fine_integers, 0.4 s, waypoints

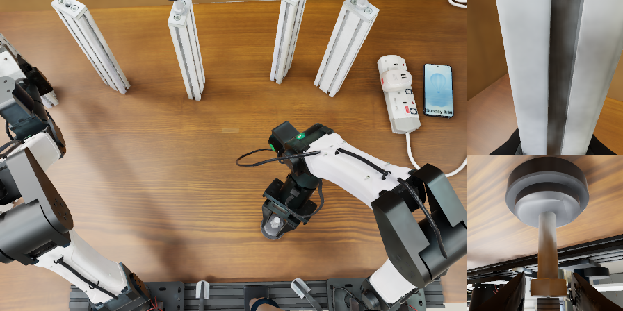R 139 -40 71, -53 38 -76, -59 -81 1, 31. L 490 509 174, 87 46 -20, 47 -88 0, 30. Camera 28 32 911, 31 1 -95, -2 -100 -2
13908,-3998,7124,-26215,8634,9825,3117,48955,50900,17423,-21559,-5362,-17632,3019

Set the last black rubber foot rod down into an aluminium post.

13915,-4055,7129,-26229,8504,9952,0,48902,50871,16892,-21648,-5401,-17543,6562
